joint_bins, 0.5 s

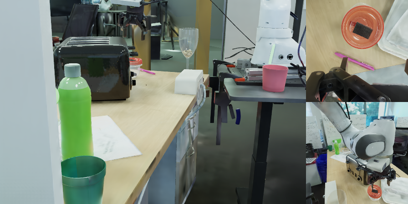R joints -9 18 -1 -128 -5 151 107, 556 -101 157, 7 -4 -100, 91 -42 8, 89. Camera 355 1415 344, 7 -95 -29, -100 -8 0

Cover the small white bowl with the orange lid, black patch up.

128 129 128 128 128 129 128 255
